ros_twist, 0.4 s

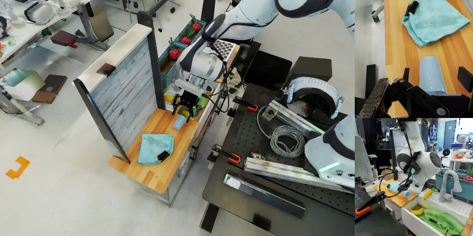R 567 14 58, 6 71 -70, 100 -9 -1, 75. Camera 323 494 854, 27 -49 -83, -88 -48 0

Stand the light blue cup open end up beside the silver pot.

twist: {linear: {x: -0.002, y: 0.009, z: -0.043}, angular: {x: -0.01, y: -0.01, z: 0.02}}
gripper: {position: 0.074}
